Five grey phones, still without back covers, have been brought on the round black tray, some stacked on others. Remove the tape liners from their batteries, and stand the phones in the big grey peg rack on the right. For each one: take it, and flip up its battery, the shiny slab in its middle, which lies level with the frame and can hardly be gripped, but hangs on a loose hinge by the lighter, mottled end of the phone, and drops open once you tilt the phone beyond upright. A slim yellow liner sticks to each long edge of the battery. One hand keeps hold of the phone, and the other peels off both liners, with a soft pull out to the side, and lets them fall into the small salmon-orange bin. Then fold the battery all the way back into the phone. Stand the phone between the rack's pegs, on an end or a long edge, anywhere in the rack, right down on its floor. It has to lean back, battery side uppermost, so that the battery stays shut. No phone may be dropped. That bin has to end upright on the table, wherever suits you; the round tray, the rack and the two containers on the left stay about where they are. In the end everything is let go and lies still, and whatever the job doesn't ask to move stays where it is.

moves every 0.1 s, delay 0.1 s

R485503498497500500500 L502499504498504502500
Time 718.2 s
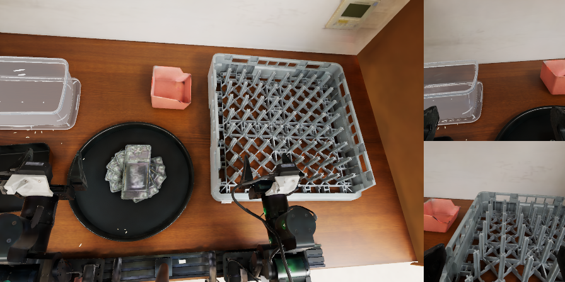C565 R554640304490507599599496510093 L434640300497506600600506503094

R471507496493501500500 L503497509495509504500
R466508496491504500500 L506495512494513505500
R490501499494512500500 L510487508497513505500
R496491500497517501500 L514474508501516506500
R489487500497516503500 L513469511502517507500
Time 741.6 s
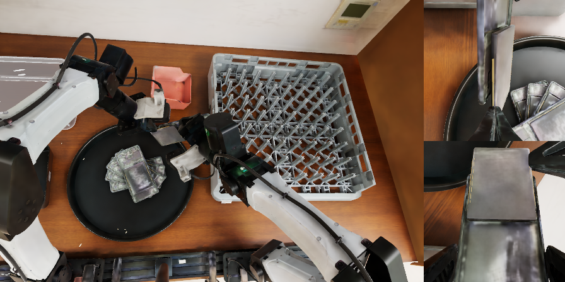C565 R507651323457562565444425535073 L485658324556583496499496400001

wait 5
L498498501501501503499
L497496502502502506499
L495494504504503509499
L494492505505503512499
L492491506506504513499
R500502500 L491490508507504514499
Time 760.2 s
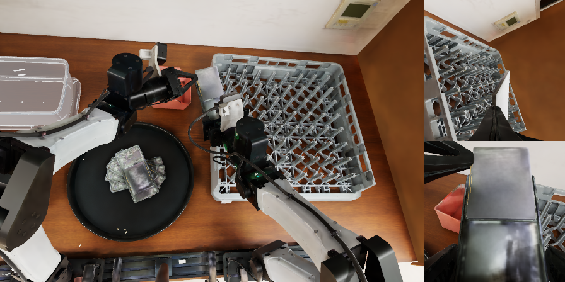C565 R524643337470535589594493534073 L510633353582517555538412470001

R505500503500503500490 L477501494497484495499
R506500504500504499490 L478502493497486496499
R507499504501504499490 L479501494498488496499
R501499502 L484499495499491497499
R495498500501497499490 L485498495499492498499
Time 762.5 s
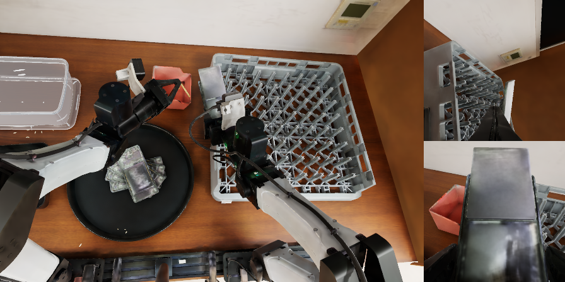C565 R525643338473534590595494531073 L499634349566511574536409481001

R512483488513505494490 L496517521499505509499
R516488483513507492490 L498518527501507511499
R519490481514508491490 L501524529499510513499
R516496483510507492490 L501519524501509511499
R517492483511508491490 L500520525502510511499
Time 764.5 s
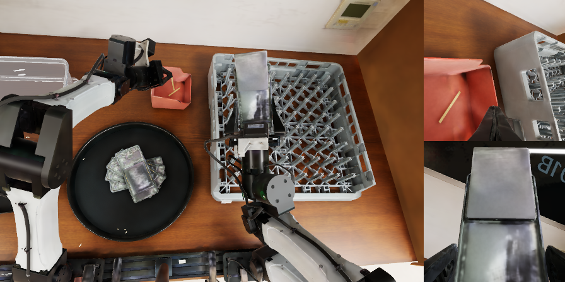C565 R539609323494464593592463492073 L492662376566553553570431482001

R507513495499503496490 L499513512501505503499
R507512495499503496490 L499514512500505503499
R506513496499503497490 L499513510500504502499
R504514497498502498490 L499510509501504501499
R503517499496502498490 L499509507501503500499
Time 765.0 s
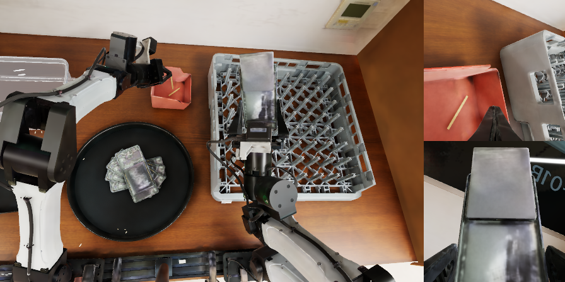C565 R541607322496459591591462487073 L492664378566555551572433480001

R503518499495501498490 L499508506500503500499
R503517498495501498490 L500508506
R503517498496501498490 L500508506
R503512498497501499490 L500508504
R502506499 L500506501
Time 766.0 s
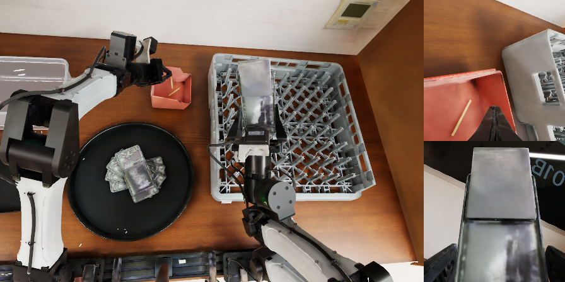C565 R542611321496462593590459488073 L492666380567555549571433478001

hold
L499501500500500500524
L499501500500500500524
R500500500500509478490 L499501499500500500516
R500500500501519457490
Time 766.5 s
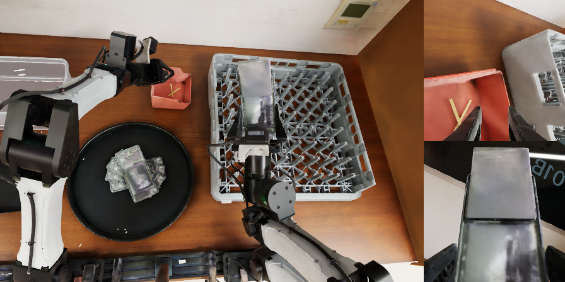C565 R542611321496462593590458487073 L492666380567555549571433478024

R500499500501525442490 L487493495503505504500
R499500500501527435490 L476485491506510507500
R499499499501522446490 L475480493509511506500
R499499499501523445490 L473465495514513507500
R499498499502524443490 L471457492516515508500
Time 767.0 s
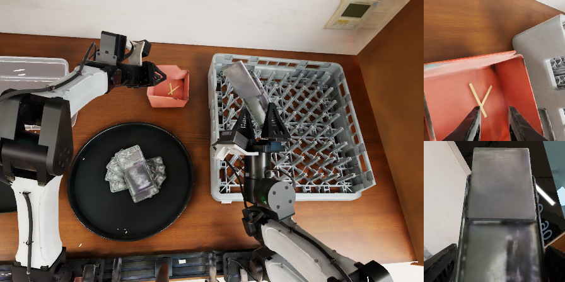C565 R542611322496463593541415468073 L485669377568560543573436474024

R499498499502521450490 L477454494516514507500
R503498498501514466490 L476448494519516507500
R507498497501508482490 L475448489520517508500
R506497496501503491490 L481451491519515506500
R505496496501500496490 L482449487521517507500
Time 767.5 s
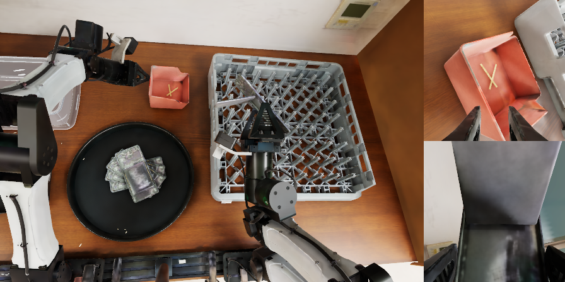C565 R544612321497463593492408463073 L473663372568564536573446458024

R505497498501499497490 L482449480520518508500
R504497498 L487454482519516507500
R500498499500490518490 L486452482521516507500
R496498498500481537490 L485455475519517508500
R496497498500480540490 L487460477517515506500
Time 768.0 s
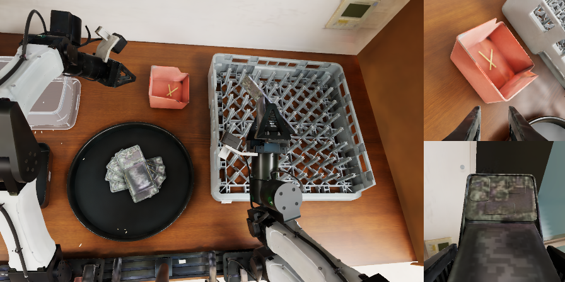C565 R547612321498463593497407463073 L465655364569566530567458439024

R504501499494487527490 L485460475518516507500
R512505499487494513490 L484463470517517508500
R512497497491497506490 L487467473516515507500
R511485496494497502490 L486466473518516507500
R511486499491498499490 L484468467516518508500
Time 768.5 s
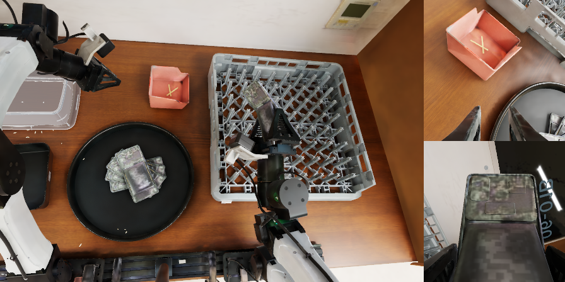C565 R551619321499481598521404482073 L458646354568568527558473423024

R508483499493498499490 L487473470514515507500
R508477499495497498490 L485472473516516508500
R510480500492497497490 L484471468516517509500
R508481500493498497490 L486474472514515508500
R507480500493497495490 L483472473517516510500
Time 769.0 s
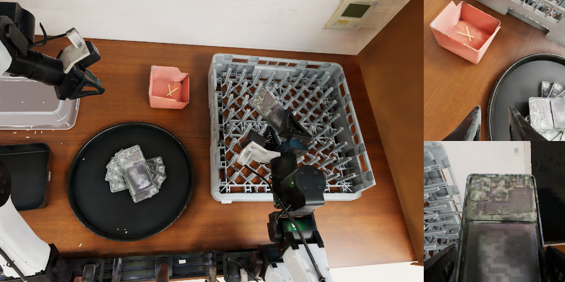C565 R559624321502505600518402505073 L451639342567571521544485412024

R509481500491497494490 L482472469517517511500
R509482500493498494490 L484473474516514510500
R510482501492497493490 L490477485514510507500
R513486502487498492490 L497484492510506505500
R517490502484499491490 L500488495506504503500
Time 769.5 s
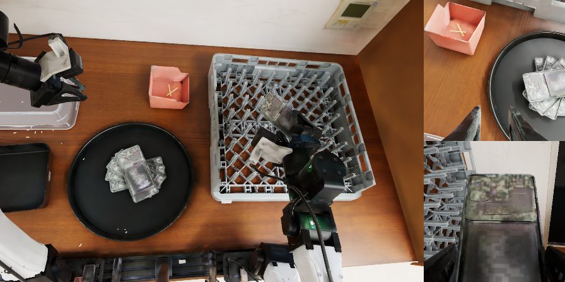C565 R565625320504526597512404525073 L445634334564574520531499405024

R517490503484498490490 L500489496505502502500
R518490503484498490490 L500488496504501502500
R519490504483498490490 L500489496504500502500
R520491504482498489490 L500489497503500502500
R521490504483498489490 L501491497
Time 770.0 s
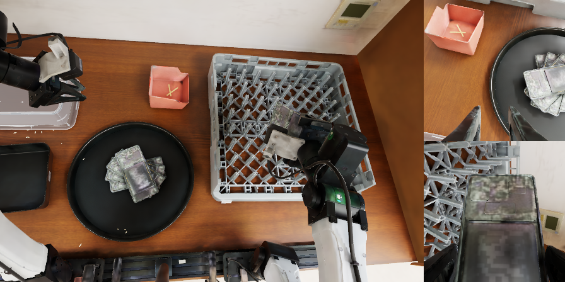C565 R574631320510557582505418556073 L445632333563575521528503404024

R524492504482499488490 L501496499
R526494503482500488490
R528495503481501487490
R529496502480501487490
R530496502480501487490
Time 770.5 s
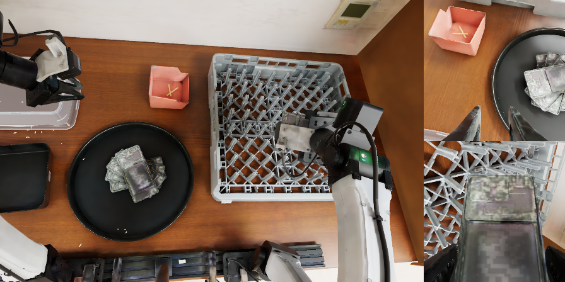C565 R582634320516578560497439580073 L445631333562575522528505404024

R531497502480502487490
R531498501479502487490
R531498501479502487490
R530498501480502487490
R528497500483501488490
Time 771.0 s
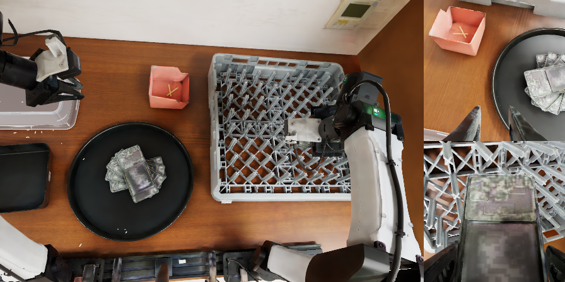C565 R592638321527591532494469595073 L445630333562575522528505404024

R524496499485501489490
R518493499490500491490
R515492500492500492490
R514493499492500493490
R514494499492501493490
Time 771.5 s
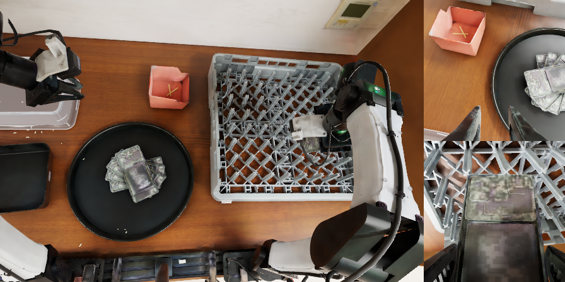C565 R599640321535592516493486599073 L445630333562575522528505404024

R514496499491501494490
R514495499491501494490
R513494499492500494490
R510493499494500494490
R508492499496499495490
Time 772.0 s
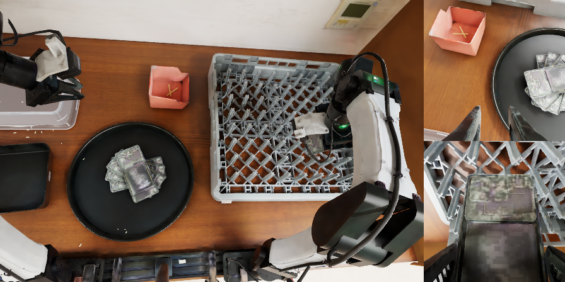C565 R602642322539592507494496600073 L445630333562575522528505404024

R506492499498499496490
R505492499498499497490
R504492498498499497490
R504492498498499497490
R504494499
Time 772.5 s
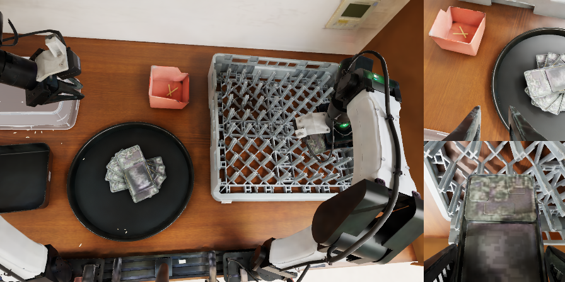C565 R603641321541591505493497600073 L445630333562575522528505404024

R502496499
R501498500
hold
hold
hold
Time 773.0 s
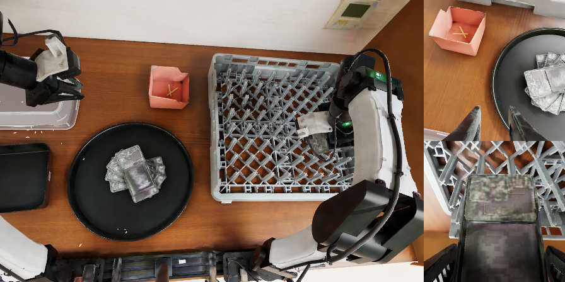C565 R604639321543590505493498600073 L445630333562575522528505404024

hold
R502511497500502501490
R504521495500503502490
R502537494499503502490
R498544493498502502490
R495536493498501502490
R494531493498501502490
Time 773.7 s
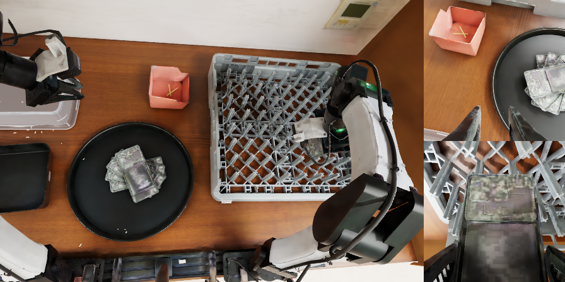C565 R605648321543590504494498600073 L445630333562575522528505404024

R494529495
R494528495
R495525494
R495522495
R495520495
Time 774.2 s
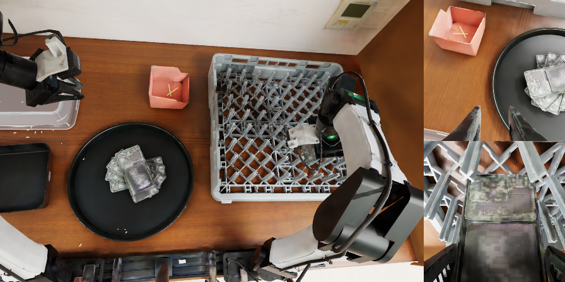C565 R605656321543590504494498600073 L445630333562575522528505404024

R495519495
R495518494
R495517495
R495517495
R495516495
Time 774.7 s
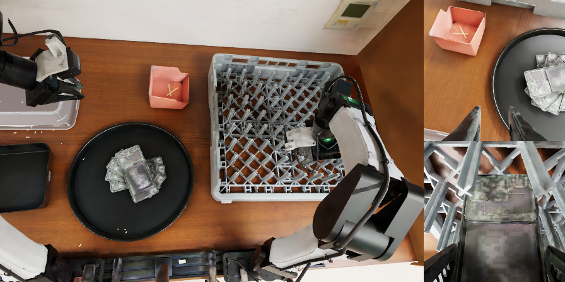C565 R605660321543590504495498600073 L445630333562575522528505404024

R495515495
R495512495
R496511495
R496511495
R496511495
R496511495
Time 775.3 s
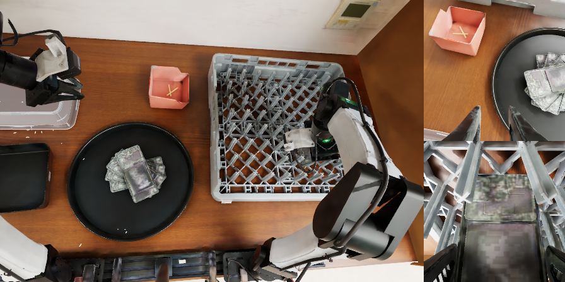C565 R605662320542590504495498600073 L445630333562575522528505404024

R496508496
R497504498
R498502500
R499501500
hold
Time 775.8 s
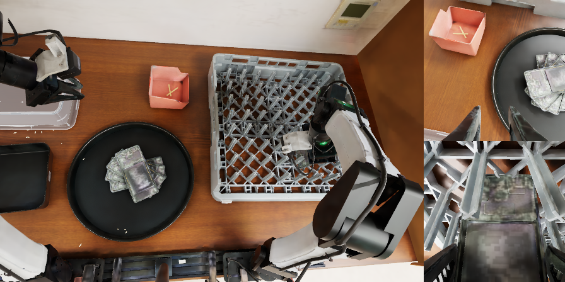C565 R604664319542591502496499600073 L445630333562575522528505404024

hold
R499499500500499500520
R499499500500499500520
R499499500500499500515
hold
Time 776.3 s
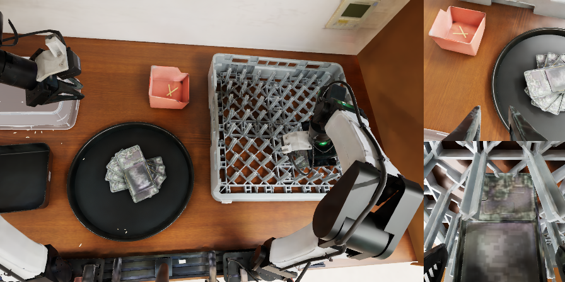C565 R604664319542591502496499600091 L445631333562575522528505404024

R494486500
R489474499500500501500
R479466500503502503500
R473460506509506503500
R464466505512509506500
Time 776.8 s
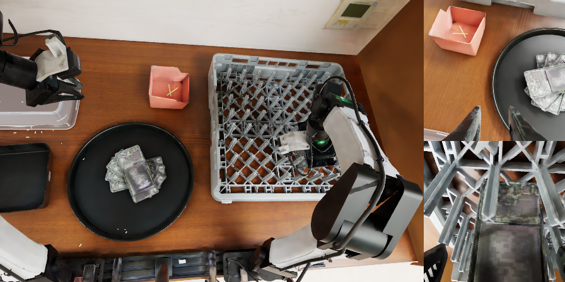C565 R599660317540592498495505600092 L445631333562575522528505404024

R458474504513511510500
R458482502513512512500
R456485502513513513500
R454487500512513514500
R451490496511513515500
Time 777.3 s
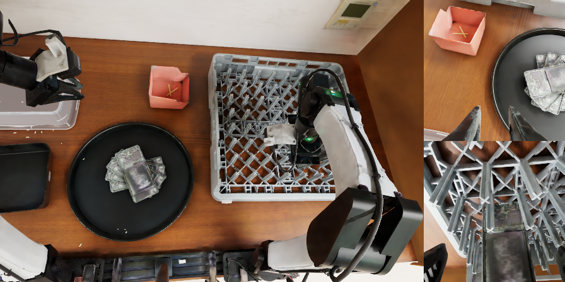C565 R584653317532595504505494600092 L445631333562575522528505404024

R450492494510514516500
R449494491508514517500
R449494491508514517500
R449494490508514517500
R449494490507515517500
